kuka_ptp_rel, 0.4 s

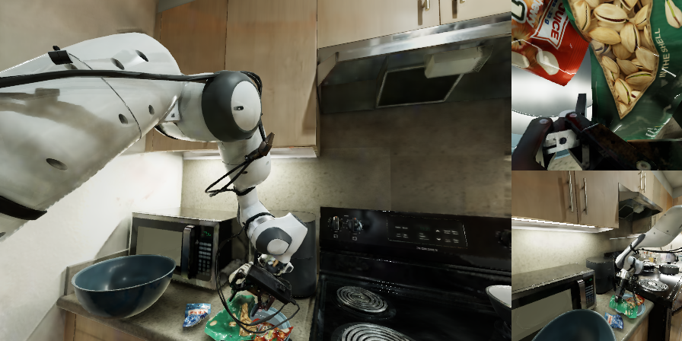R joints -22 41 13 -104 31 132 -52, 612 -10 31, -3 52 -86, -30 81 50, 80. Camera -25 -299 424, 93 37 7, 37 -93 3

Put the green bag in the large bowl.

PTP_REL {A1 0.02, A2 0.08, A3 -0.01, A4 0.08, A5 0.03, A6 0.02, A7 -0.02}
GRIP(75.5)
